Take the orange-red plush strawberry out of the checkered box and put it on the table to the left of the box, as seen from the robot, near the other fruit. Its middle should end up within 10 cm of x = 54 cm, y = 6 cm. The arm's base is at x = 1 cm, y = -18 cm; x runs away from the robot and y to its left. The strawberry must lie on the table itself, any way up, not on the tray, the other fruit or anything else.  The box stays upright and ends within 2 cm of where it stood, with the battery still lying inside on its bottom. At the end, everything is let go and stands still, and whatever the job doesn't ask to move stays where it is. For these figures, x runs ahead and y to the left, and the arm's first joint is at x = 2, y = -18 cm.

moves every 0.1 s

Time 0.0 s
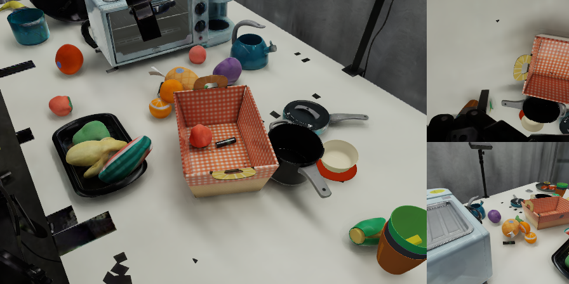C544 R482550350521597488473517595088e366459301

R503512509501500502482
R505524517502500503482
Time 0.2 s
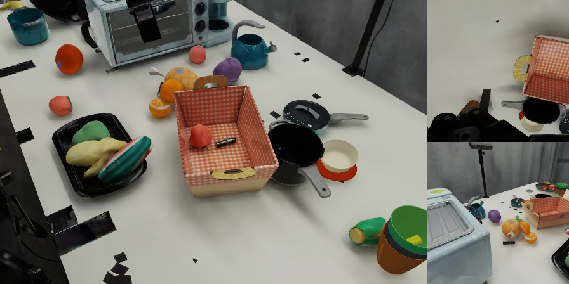C544 R482551350521597488473517595080e366459302

R506524519502500503485
R508530525503500504500
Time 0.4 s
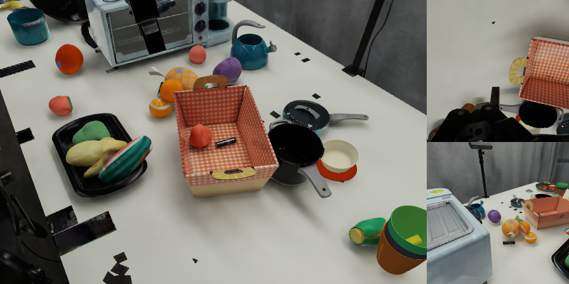C544 R482556352519598489472517595070e370459303

R509533529504501505500
R511535533505501506500
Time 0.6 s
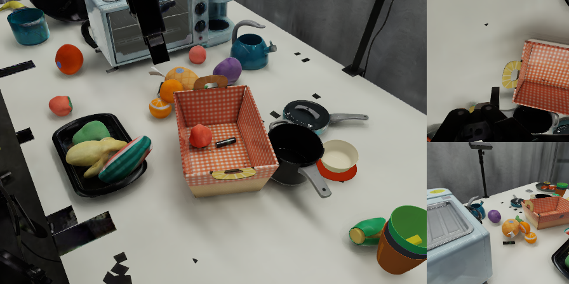C544 R483561355517598490471514595070e374458305

R511526528504501504500
R513527529504501504500
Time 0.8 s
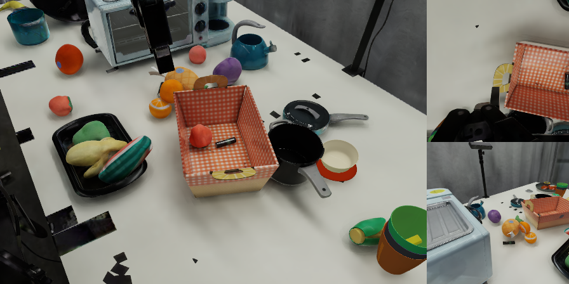C544 R484566358514599491471512595070e378459307

R513528531504501505500
R514532535505501506500
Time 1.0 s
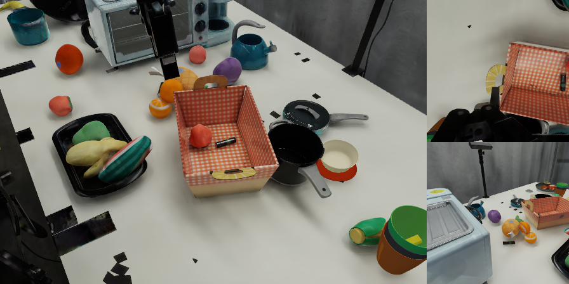C544 R485570362512599493471510595070e383459309

R512525530504501504500
R514527530504501504500
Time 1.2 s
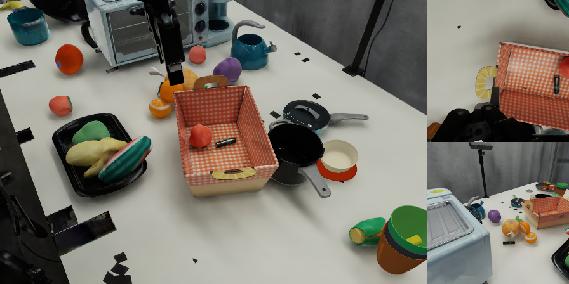C544 R486575365509599494470508595070e388460312

R514529531504501505500
R514533535504501506500
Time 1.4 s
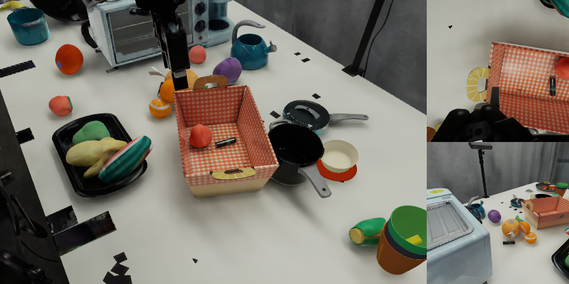C544 R487579368507600496471506595070e392461314

R513526529504501504500
R513529531504501504500
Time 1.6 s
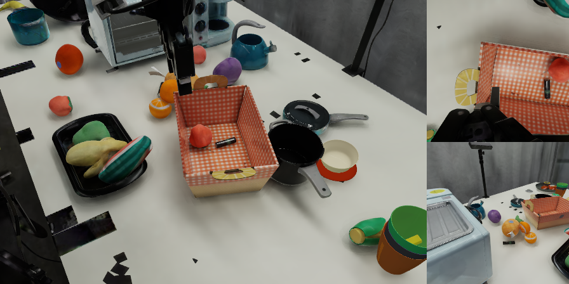C544 R488584372505600497471504595070e397462316

R514530531504501505500
R514534534504501506500
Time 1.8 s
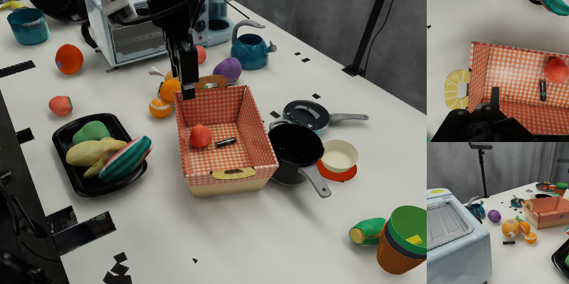C544 R489589375502600498471502596070e402464319

R513527529504500504500
R513529530504500504500
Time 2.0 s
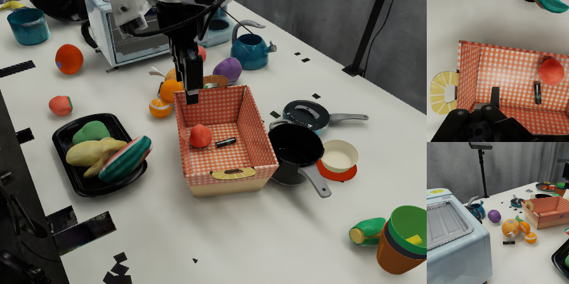C544 R490594379500600499471501596070e406466321

R513532531505500505500
R513535533505500506500
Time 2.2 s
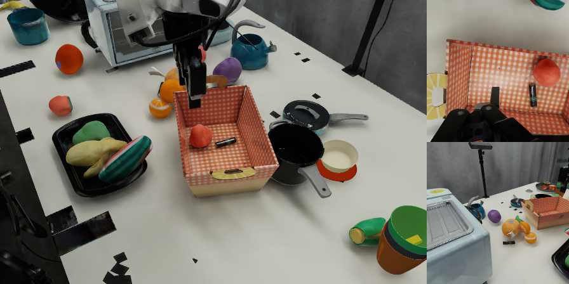C544 R491598382498600501472498596070e410469324

R513528527504499504500
R513531527504499504500
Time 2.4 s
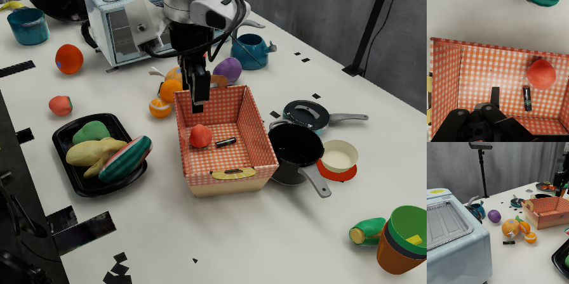C544 R492603385495600502472497596070e415472326

R513534528504499504500
R512536529505499504500
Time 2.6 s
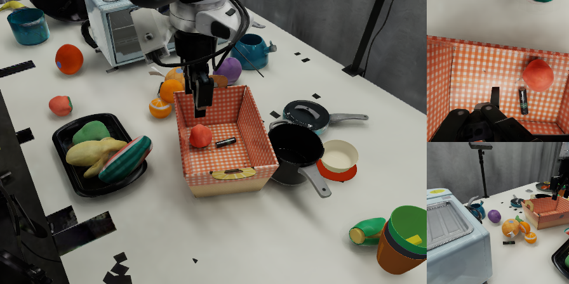C544 R492608388493600503472495596070e419475328

R511530525504499504500
R510528521504499502500
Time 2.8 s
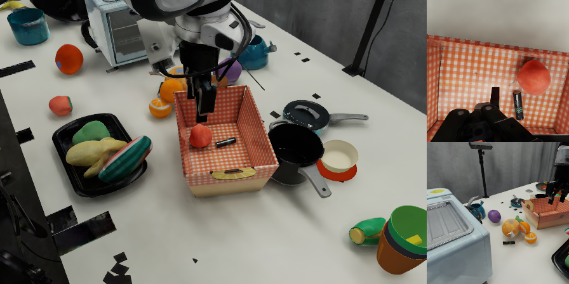C544 R493613390491600504472494596070e422478330

R509524518503499501500
R508521516
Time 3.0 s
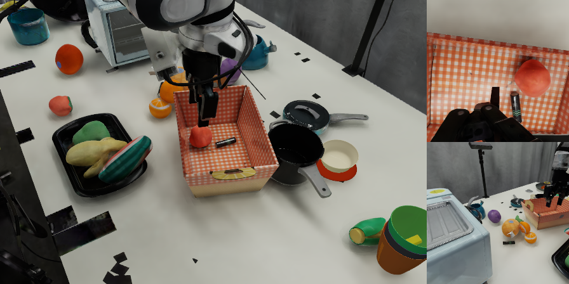C544 R494617392491599505472493596070e425481331

R507518515
R506514513
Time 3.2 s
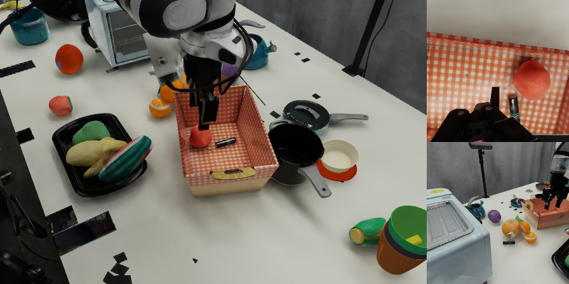C544 R494620393490599505471492596070e426483332

R506511512
R506509511
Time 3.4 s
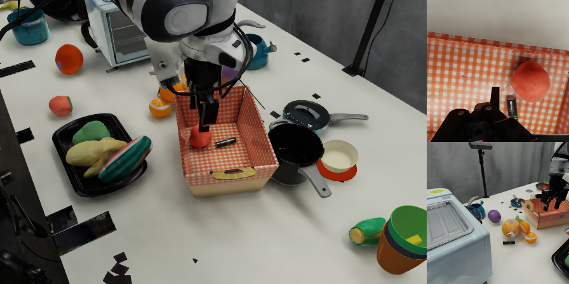C544 R494622394490599505471492595070e427484333

R506508510
R506508509
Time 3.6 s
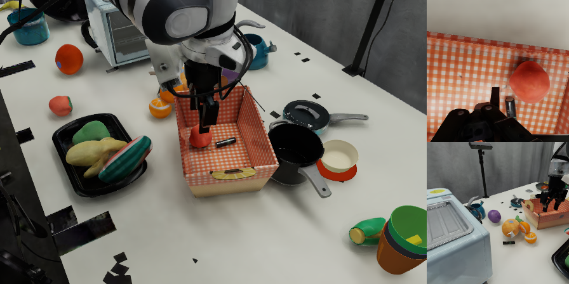C544 R494624394490599505471492595070e428485333

R506509509
R506507508
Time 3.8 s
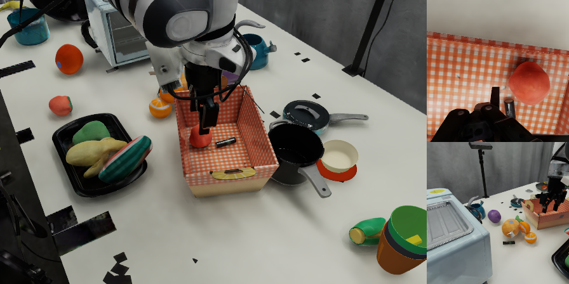C544 R494625395490599506471492595070e429485334

R506504507
R507501507
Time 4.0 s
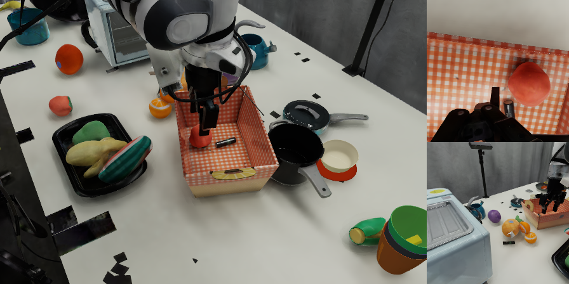C544 R494626395490599506471492595070e429486334

R507499506
R505499505
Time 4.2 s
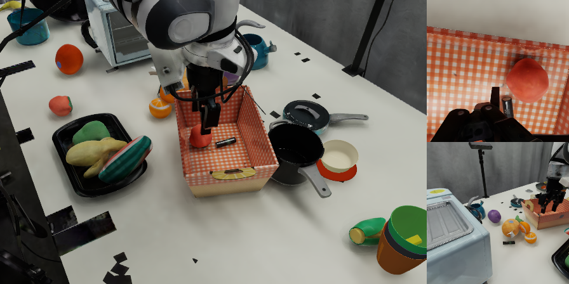C544 R495626396491599506471491595070e429486334

R503500503
hold
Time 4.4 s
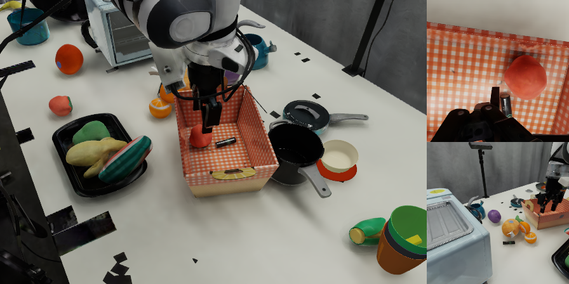C544 R495625396491599506471491595070e429487335

hold
hold
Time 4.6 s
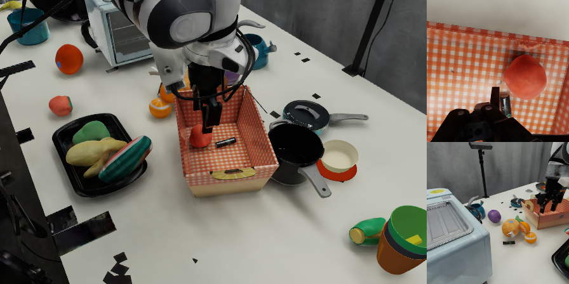C544 R495626397491599507471491595070e430487335

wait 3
R499509499
R498518499
R497525500
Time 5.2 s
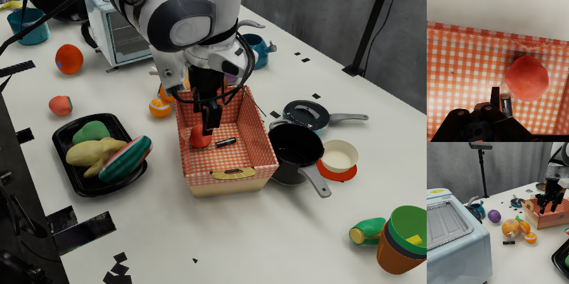C544 R495628396491599507471491595070e430488335

R497527500
R498524500
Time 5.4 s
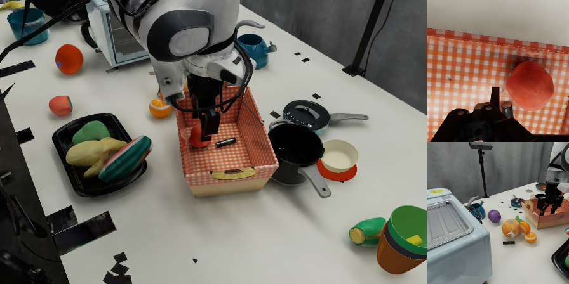C544 R494632396491599507471491595070e432490336

R500515501
R501511501
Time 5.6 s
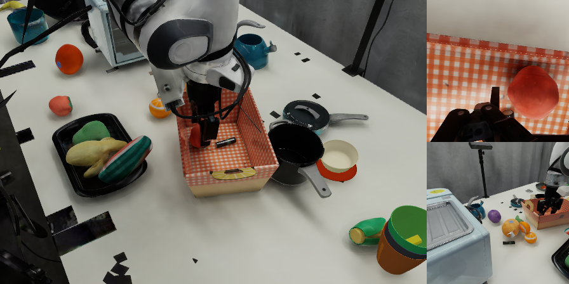C544 R494635396490599507471491595070e433492337

R501508501
R501508501
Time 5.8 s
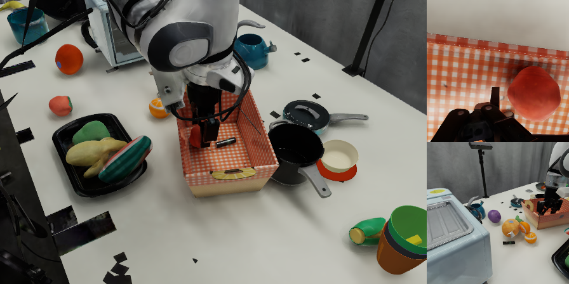C544 R494636396490599507471491595070e433492337

R500508501
R500509501
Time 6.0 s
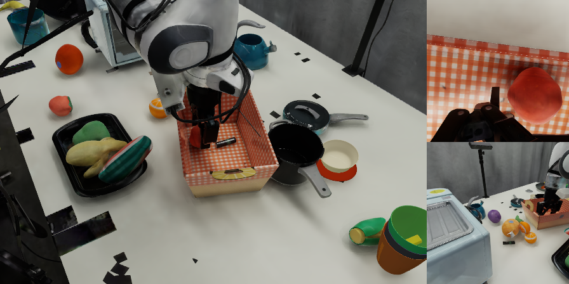C544 R494637396490599507471491595070e433493337

R500509501
R500508501
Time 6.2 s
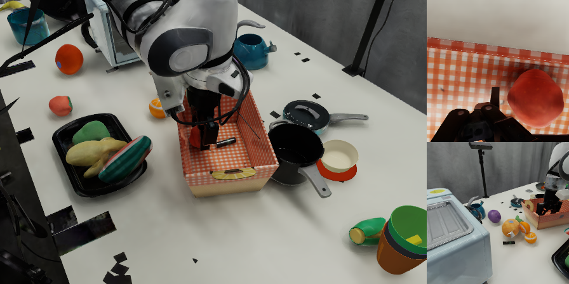C544 R494639397490599507471491595070e434494338

R501506501
R501504500
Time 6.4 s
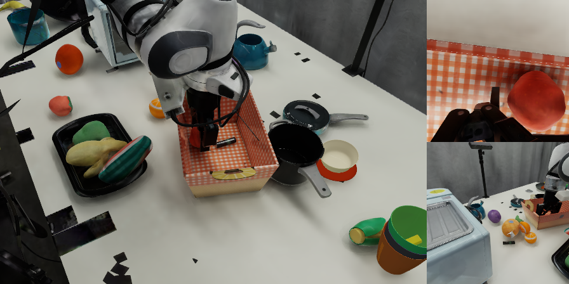C544 R494640397490599507471491595070e434494338

R501502500
R501501500500500500460
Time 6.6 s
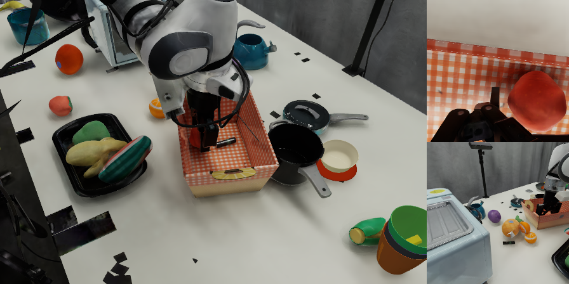C544 R494640397490599507471491595068e434495338

R501500500500500500460
R501500500500500500460
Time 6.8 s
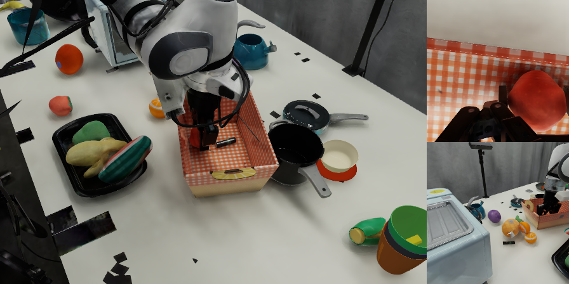C544 R494640397490599507471491595052e434495338

R500500500500500500460
R500501500500500500460
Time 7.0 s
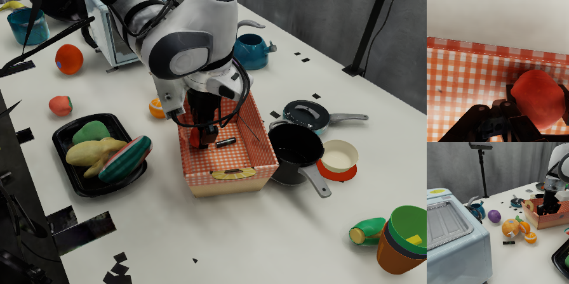C544 R494640397490599507471491595043e434495338

R500501500500500500460
R500501500500500500460
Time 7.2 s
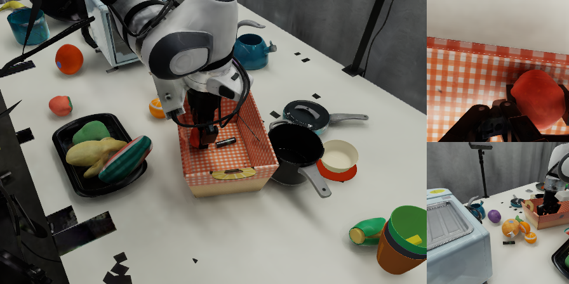C544 R494640397490599507471491595043e434495338

R500500500500500500460
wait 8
R501484499
R503468498
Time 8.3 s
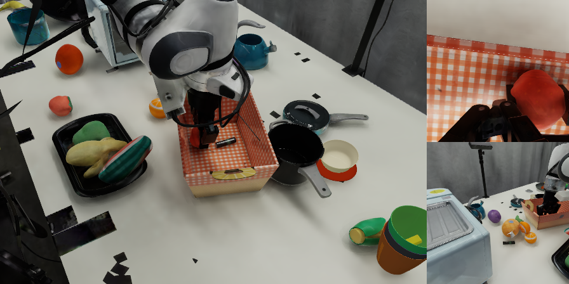C544 R495639397491599507471490595043e434494338

R504445496
R502425493
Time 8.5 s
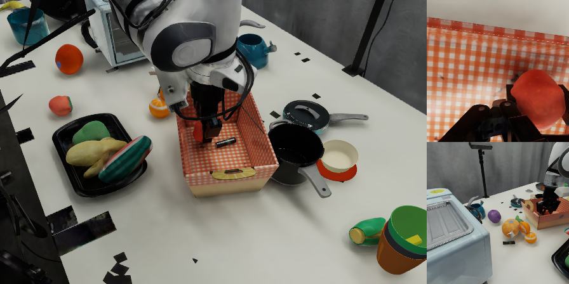C544 R497633398492599508471490595043e433492337

R485419500
R468421508
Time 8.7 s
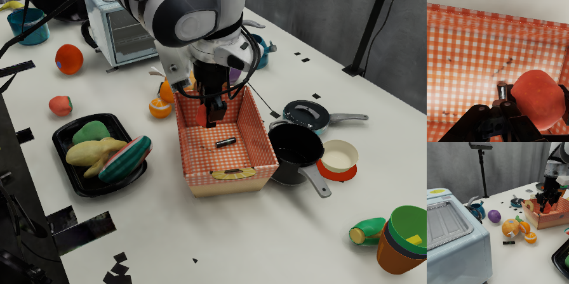C544 R498622399492599508471490595043e429486334

R452445514
R443468517498501502490
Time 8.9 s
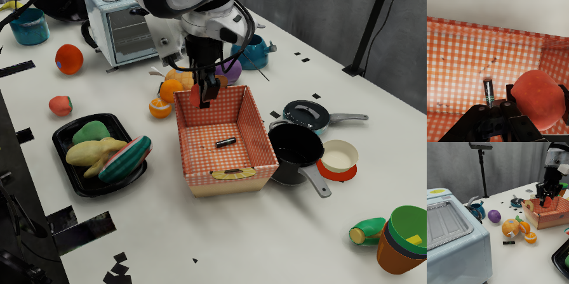C544 R493613403493599509470490595043e424481333

R441486516497501502490
R452495510497502502490
